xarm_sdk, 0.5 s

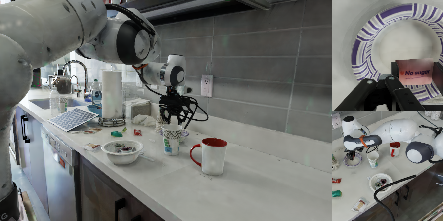R 735 363 68, 9 9 -99, -67 74 1, 46. Camera 29 -424 366, 63 75 -20, 77 -63 3
arm.set_servo_cartesian([735.4, 362.7, 67.9, 179.4, 7.3, -138.0])
arm.set_gripper_position(435)

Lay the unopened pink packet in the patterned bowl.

arm.set_servo_cartesian([744.3, 362.8, 40.7, 182.0, 7.8, -141.7])
arm.set_gripper_position(64)
